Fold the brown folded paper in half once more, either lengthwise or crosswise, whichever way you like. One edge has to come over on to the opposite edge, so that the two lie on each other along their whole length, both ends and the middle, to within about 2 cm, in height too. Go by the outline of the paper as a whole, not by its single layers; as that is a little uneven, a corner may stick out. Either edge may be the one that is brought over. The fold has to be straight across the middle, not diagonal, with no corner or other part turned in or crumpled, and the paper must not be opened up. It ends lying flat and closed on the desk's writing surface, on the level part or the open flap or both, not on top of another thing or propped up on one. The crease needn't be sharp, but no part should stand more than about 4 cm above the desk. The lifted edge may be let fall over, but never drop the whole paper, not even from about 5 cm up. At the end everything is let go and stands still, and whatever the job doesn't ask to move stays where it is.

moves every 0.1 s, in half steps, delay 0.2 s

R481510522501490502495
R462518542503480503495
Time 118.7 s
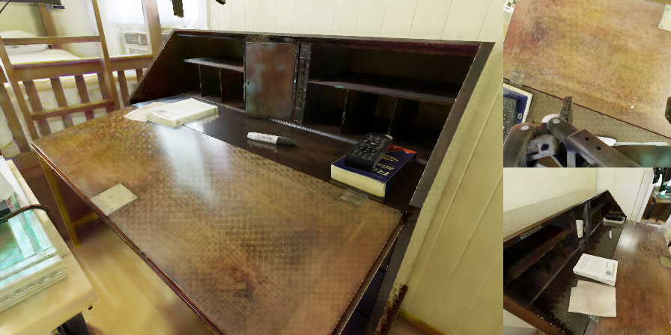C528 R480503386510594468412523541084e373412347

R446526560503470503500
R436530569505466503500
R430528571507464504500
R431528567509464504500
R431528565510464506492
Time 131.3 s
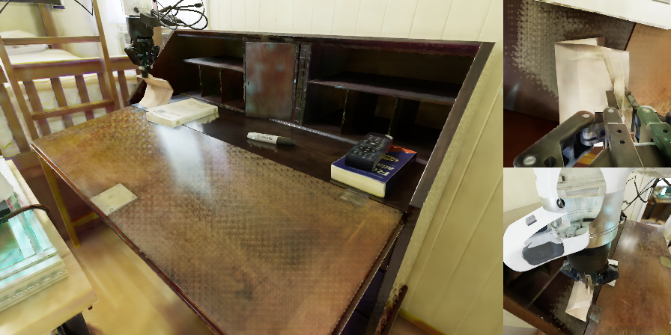C528 R414548488497600500458499409009e389423388

R503570497498502492492
R502554491500502492491
R498550484500500492492
R497546482500500494492
R497544482498500494492
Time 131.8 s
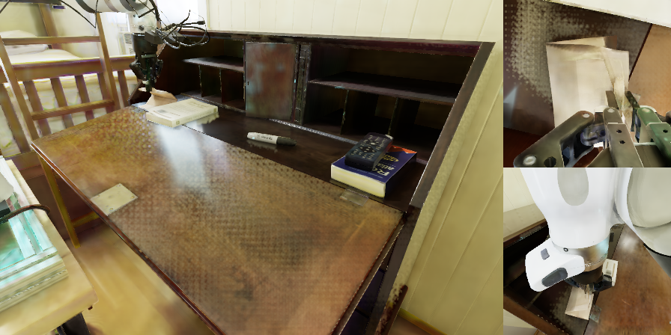C528 R415559489497600500457499409009e392427394

R498540484498500494492
R501532489500500492492
R504530493500500492492
R505528495500502492492
R505530496498502494492
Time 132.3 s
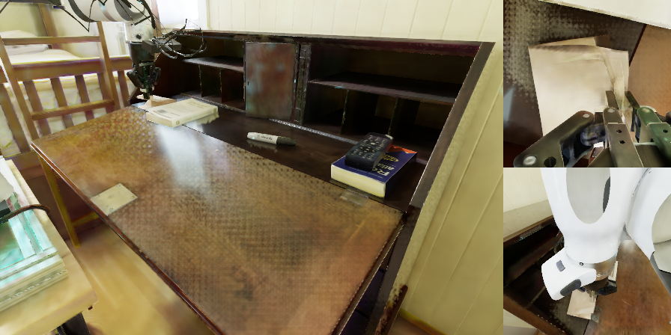C528 R413565485497600500458499409009e393428395

R503530497498500494492
R503532497498500494492
R504528499500500494492
R504522501500500494492
R507518502500500494492
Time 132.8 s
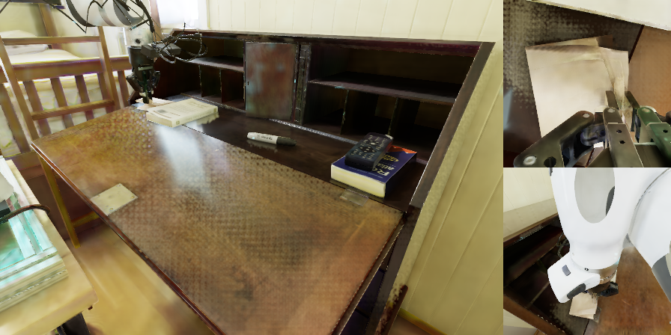C528 R412568484497600500457499410009e393428395

R507514502500500492492
R507512502498500492492
R507512502498500494492
R503512503
R502508506
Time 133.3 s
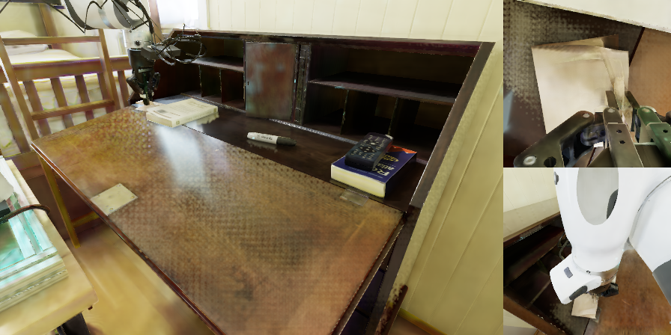C528 R413569484498600500457499409009e393429396

R502504506
R502500506
R504498505
R504498505
hold
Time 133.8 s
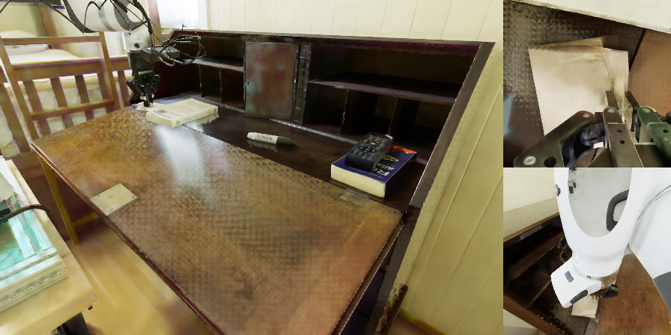C528 R413570484500600500457500410009e393429397

hold
hold
hold
hold
hold
